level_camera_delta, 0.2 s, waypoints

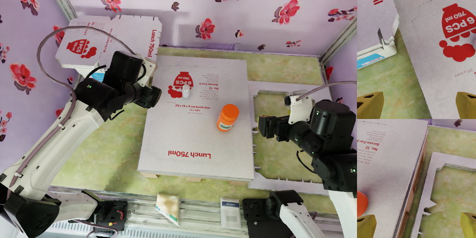R 282 550 260, -15 63 76, 98 1 18, 78. L -115 560 366, 21 77 61, 89 10 -44, 66. Camera 803, -1 91 41, 100 2 0

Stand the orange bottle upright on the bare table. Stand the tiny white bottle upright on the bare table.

R464483480500482499499 L542498495489509500499
